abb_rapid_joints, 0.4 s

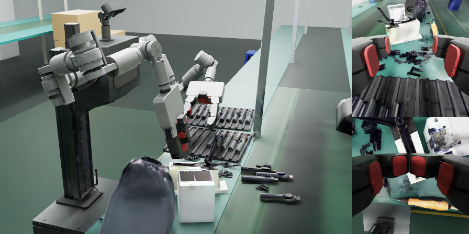R joints 19 62 1 -102 -83 -89 -108, 464 -268 132, 23 7 -97, 4 -100 -7, 2. L joints -112 -82 106 -114 -70 86 41, 427 22 169, 8 -91 -41, -100 -5 -8, 106. Camera 935 -1681 852, -32 88 -34, 94 34 0
T_ROB_R: MoveAbsJ [19.2,61.5,1.5,-102.2,-82.9,-88.9,-107.8], vmax, fine, tool0;
T_ROB_R: g_MoveTo 1.6;
T_ROB_L: MoveAbsJ [-112.4,-81.8,106.4,-114.5,-70.3,86.2,41.3], vmax, fine, tool0;
T_ROB_L: g_MoveTo 106.0;

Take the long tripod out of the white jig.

T_ROB_R: MoveAbsJ [18.0,61.3,0.5,-103.0,-84.3,-87.5,-107.0], vmax, fine, tool0;
T_ROB_R: g_MoveTo 0.0;
